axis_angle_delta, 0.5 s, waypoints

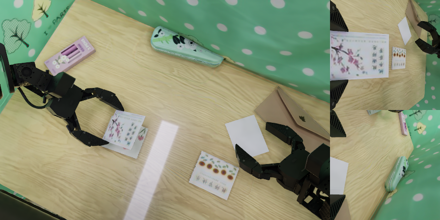R 376 -226 60, 40 75 -53, 82 -55 -15, 102. L 264 100 53, -1 -81 -58, -100 0 2, 88. Camera 184 -72 765, 23 9 -97, 38 -93 0

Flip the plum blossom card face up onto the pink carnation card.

right position: 0.2 -1.1 -1.6; rotation: -0.82 0.43 -0.38 17.2; gripper: 10.2
left position: -0.8 0.5 -1.9; rotation: 1.00 -0.03 0.03 16.7; gripper: 7.7
